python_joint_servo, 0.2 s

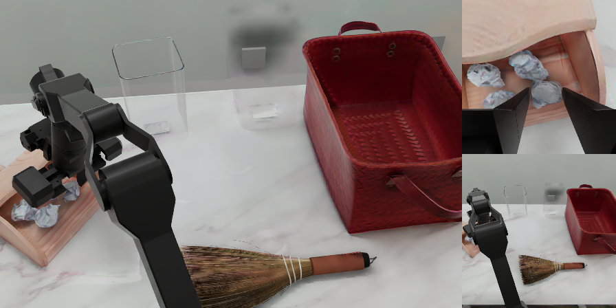R joints 5 133 111 -53 -6 -17, 506 65 33, 25 13 -96, 40 -92 -2, 43. Camera -262 117 762, 67 -32 -67, -43 -90 0
arm.servo_j([0.093, 2.320, 1.930, -0.919, -0.106, -0.300])
arm.gripper.move(0.043)

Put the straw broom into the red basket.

arm.servo_j([0.091, 2.302, 1.937, -0.945, -0.107, -0.298])
